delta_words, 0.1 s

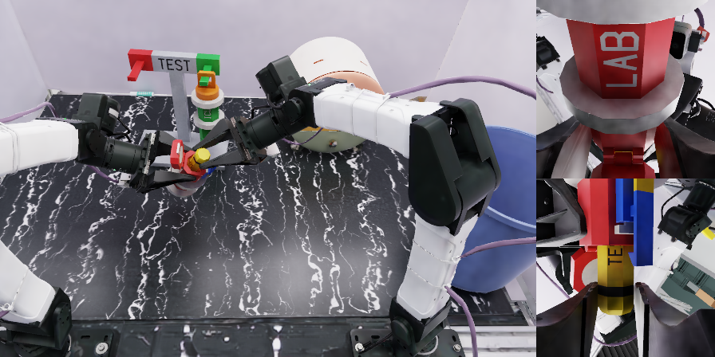R -83 486 514, -84 53 -13, 45 52 -73, 26. L -121 529 529, 89 43 16, 4 -41 91, 46. Camera 708, 4 72 69, 100 -6 0

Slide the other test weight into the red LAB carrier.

R left 4 down 9 away 3 cw 1 tipright 1 close 26 L close 46
